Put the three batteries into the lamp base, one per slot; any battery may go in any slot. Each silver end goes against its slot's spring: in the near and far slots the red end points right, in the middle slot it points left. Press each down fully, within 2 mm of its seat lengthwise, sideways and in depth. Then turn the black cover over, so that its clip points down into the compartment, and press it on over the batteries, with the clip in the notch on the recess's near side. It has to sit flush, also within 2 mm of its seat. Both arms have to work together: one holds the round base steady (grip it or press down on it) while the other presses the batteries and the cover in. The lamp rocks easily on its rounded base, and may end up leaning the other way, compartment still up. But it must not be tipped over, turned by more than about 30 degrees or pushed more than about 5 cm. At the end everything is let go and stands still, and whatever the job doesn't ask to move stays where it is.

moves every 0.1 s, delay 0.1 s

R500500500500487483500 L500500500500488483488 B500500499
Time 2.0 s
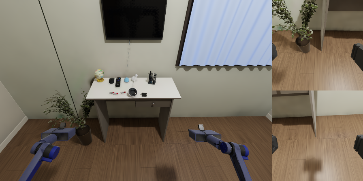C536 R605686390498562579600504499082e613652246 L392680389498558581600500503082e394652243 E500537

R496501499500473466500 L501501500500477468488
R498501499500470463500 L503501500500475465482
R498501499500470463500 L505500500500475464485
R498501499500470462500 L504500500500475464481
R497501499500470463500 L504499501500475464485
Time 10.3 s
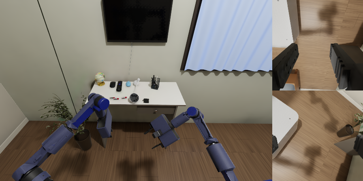C536 R519668357429570490455466583082e598639285 L463672371518598501492500600034e410625297 E500537

B518495505
B518495505
B518495504
B518495504
B519494504
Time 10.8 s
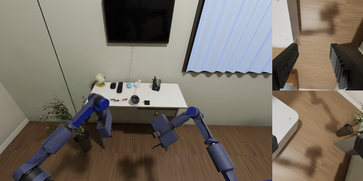C537 R515666359429570490455466583082e595637287 L460670373518598501492500600034e407623299 E500537

B519494504
B519494504
B518495504
B518495505
B518495505
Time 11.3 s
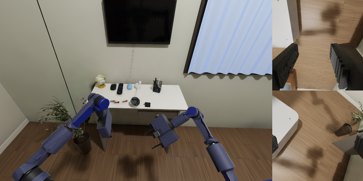C536 R518667357429570489454466582082e598638286 L463671371518598501491500600034e410624296 E500537

B518495505
B518494504
B518494504
B518494504
B518495504
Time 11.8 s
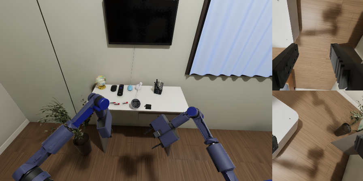C536 R517668358429570490455466583082e596639286 L461672371518598501492500600034e408625297 E500537

B518495504
B518495504
B518495504
B518495505
B518495505
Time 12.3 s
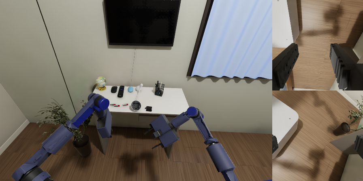C537 R520672355430570489454466582082e600643284 L464676368518598501490500600034e412629294 E500537

B518494504
B518494504
B519494504
B519495504
B519495504
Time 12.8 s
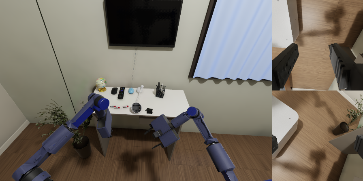C536 R517669357429570490455466583082e595639284 L461672371518598501492500600034e407625297 E500537

B518495505
B518495505
B518494504
B518494504
B518494504
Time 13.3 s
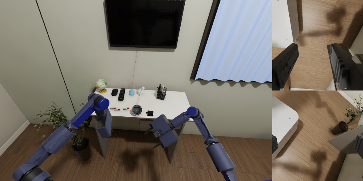C536 R520667359429570490455466583082e599638287 L464671372518598501492500600034e411624299 E500537

B518495504
B518495504
B518495504
B518495505
B518494505
